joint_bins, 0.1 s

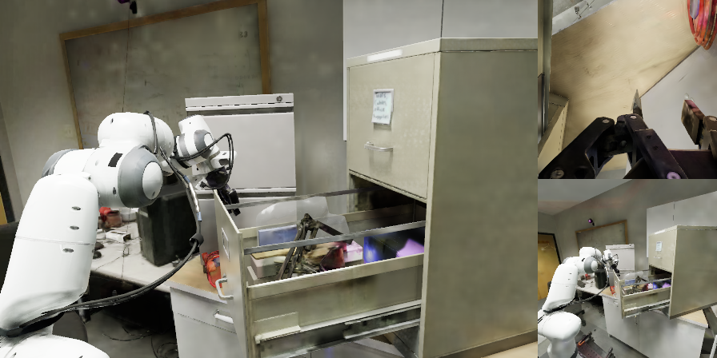R joints 16 26 5 -77 -22 112 51, 720 182 297, 27 -22 -94, 42 90 -9, 42. Camera -173 -556 680, 81 54 -23, 54 -84 -5

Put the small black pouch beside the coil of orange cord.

125 121 126 128 130 124 126 123
